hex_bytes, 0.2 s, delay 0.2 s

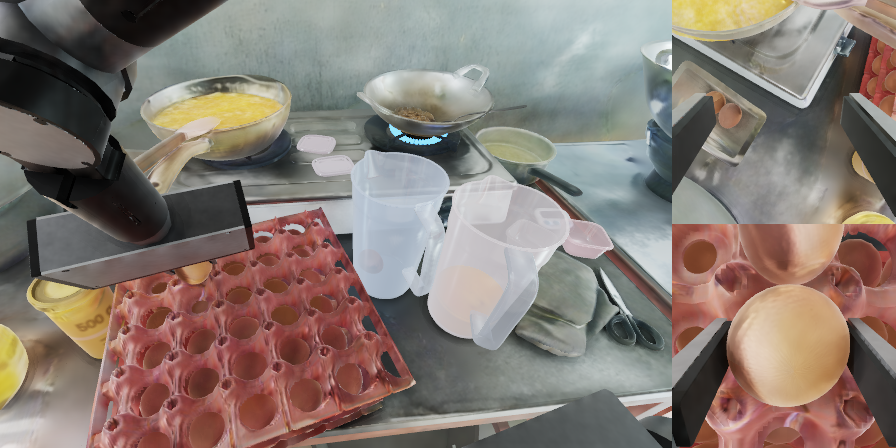R -175 303 265, -19 85 49, 93 0 36, 41. L -388 99 439, 40 87 29, 59 0 -81, 51. Base. Head -18 42. Camera 462, 1 67 75, 100 -1 0

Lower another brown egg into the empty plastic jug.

8198116DC7EB8067EC8C2800800800800800800637800800800800800
